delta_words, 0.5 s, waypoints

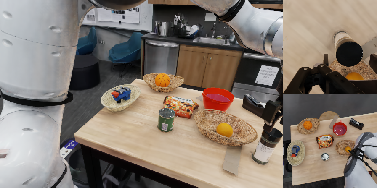R 412 339 415, 0 100 0, -93 0 -37, 72. Camera 482, 1 49 87, 100 -2 0

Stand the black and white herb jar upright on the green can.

R down 64 away 1 tipaway 0 close 1
